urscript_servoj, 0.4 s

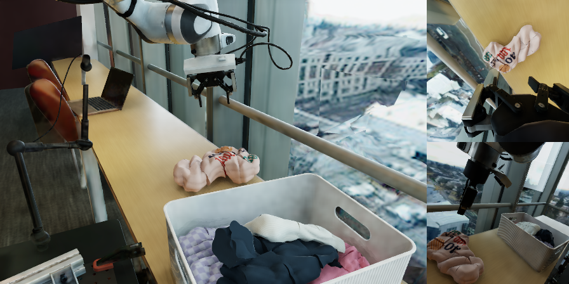R joints 31 39 4 -78 -3 132 -30, 658 448 257, 20 15 -97, -90 42 -12, 81. Camera 295 -420 527, 35 85 -39, 92 -38 0
servoj([0.5395, 0.6871, 0.0739, -1.3557, -0.0585, 2.2985, -0.5215])
rq_move(20)

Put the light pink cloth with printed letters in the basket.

servoj([0.5611, 0.7768, 0.0680, -1.2155, -0.0735, 2.2426, -0.5144])
